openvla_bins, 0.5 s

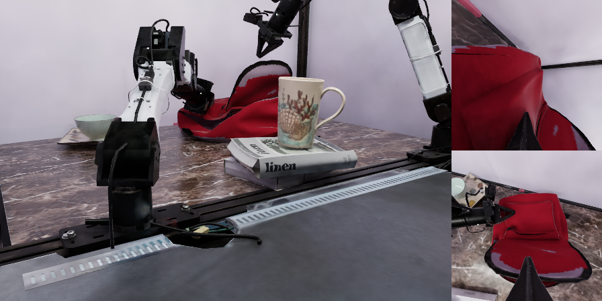R 102 -288 1190, -45 67 58, 67 -18 72, 0. L -47 -152 1275, 41 13 90, 34 -94 -2, 0. Camera 269, -1 -97 -25

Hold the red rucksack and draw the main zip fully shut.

138 143 122 119 131 122 0 128 128 128 128 128 128 0
